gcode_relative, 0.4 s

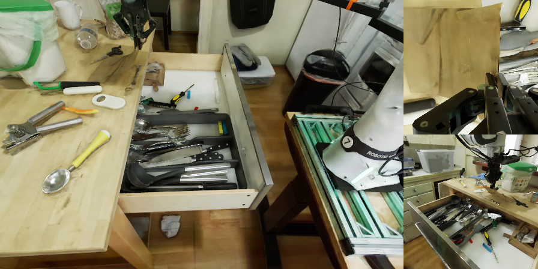R 690 -282 110, 10 -1 -99, -99 11 -10, 9. Camera 498 364 425, -4 -65 -76, -100 -1 6

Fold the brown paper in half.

G91 G1 X-0.2 Y0.7 Z0.4 A0.0 B0.0 C0.0 S0.5
